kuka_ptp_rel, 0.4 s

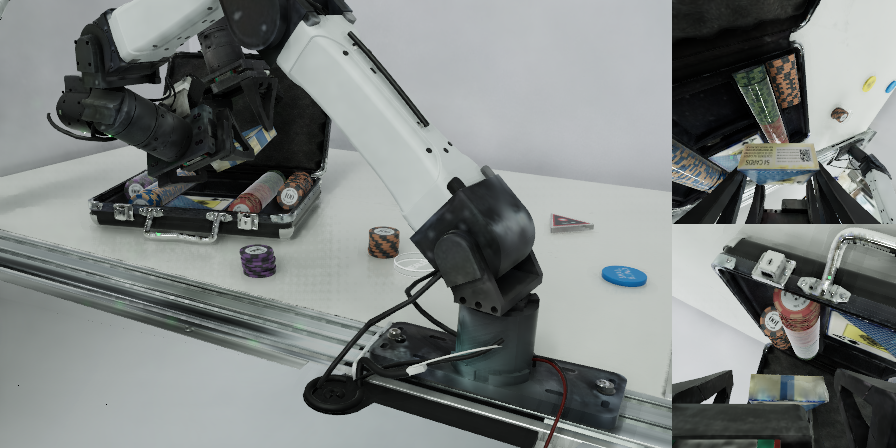R joints 81 140 116 -66 60 60, 218 40 100, 86 -14 -50, -11 89 -45, 80. L joints -39 122 106 -63 24 -43, 313 64 128, -11 -41 -90, 4 -91 41, 64. Camera -497 -514 318, 84 44 -32, 47 -88 1

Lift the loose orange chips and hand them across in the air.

R: PTP_REL {A1 -2.99, A2 -20.16, A3 -28.33, A4 18.59, A5 -9.53, A6 -13.93}
R: GRIP(70.8)
L: PTP_REL {A1 -1.52, A2 4.43, A3 8.60, A4 -8.07, A5 -7.30, A6 13.94}
L: GRIP(61.9)
